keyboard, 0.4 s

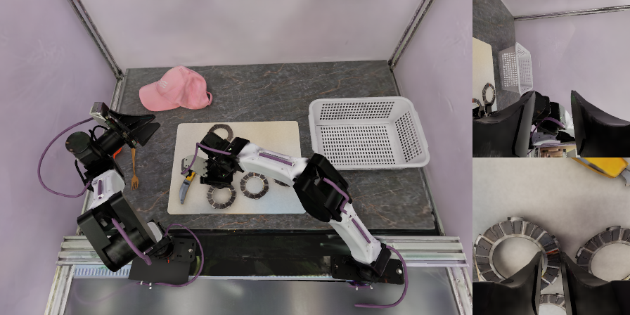R -117 914 371, -48 88 -2, -4 0 100, 21. L -276 664 457, 68 -4 73, 2 -100 -7, 40. Camera 945, -6 89 45, 100 6 0

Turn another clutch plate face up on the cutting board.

R> x21
